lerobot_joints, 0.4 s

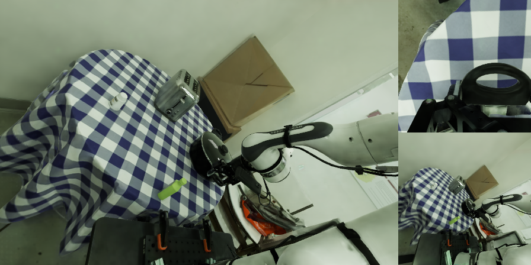R joints 6 6 -28 -156 7 162 -10, 370 -161 83, 0 0 -100, 31 95 0, 81. Camera 5 494 516, 63 -63 -45, -15 -67 73
{"j1.pos": 5.9, "j2.pos": 5.9, "j3.pos": -28.0, "j4.pos": -155.9, "j5.pos": 7.0, "j6.pos": 162.5, "j7.pos": -10.4, "grip.pos": 92}

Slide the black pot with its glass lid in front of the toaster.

{"j1.pos": 13.1, "j2.pos": 0.8, "j3.pos": -27.2, "j4.pos": -158.4, "j5.pos": -3.0, "j6.pos": 160.4, "j7.pos": 22.1, "grip.pos": 46}
